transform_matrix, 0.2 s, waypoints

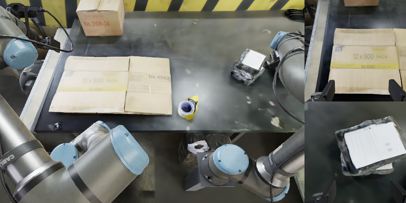R 522 -681 198, 33 25 -91, 61 -79 0, 87. L 379 401 438, 48 1 -87, 1 -100 -1, 88. Camera -167 -27 940, 52 1 -86, 0 -100 -1
right matrix: 0.720 0.610 0.329 0.522 0.557 -0.792 0.251 -0.681 0.414 0.003 -0.910 0.198; gripper: 0.087
left matrix: 0.875 0.012 0.484 0.379 0.005 -1.000 0.014 0.401 0.484 -0.010 -0.875 0.438; gripper: 0.088

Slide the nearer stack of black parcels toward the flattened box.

right matrix: 0.689 0.657 0.306 0.536 0.601 -0.754 0.266 -0.707 0.406 0.000 -0.914 0.177
